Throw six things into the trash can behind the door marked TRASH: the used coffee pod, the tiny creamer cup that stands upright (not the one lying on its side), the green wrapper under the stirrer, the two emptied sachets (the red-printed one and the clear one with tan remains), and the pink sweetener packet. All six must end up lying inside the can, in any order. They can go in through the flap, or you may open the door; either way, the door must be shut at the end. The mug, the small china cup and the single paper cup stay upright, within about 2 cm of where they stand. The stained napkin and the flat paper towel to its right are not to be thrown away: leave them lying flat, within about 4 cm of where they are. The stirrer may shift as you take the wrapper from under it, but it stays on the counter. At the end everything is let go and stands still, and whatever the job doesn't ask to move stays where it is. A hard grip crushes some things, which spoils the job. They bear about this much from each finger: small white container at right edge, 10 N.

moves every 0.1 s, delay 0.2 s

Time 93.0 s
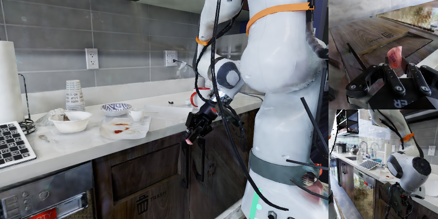C513 R518583458439579494431443454032e541433399

R461565498513507513490
R456566510517507512490
R451565520520508511490
R445560537523508511490e469569545
R442555549525508511490e472572542
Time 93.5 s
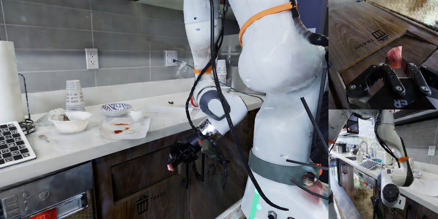C513 R498606447426566510438438452032e527449412

R448544558525508511490
R456536562524508511490
R464527563523508511490
R467521565522508512490
R470515565521508512490
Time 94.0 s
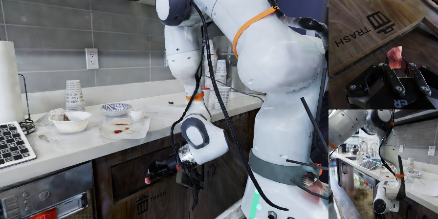C513 R477619456419551529443442442032e517468422

R471510566521508512490
R474505564519508511490
R477502561517508510490
R484498552514507508490
R490496544511506506490e511519513
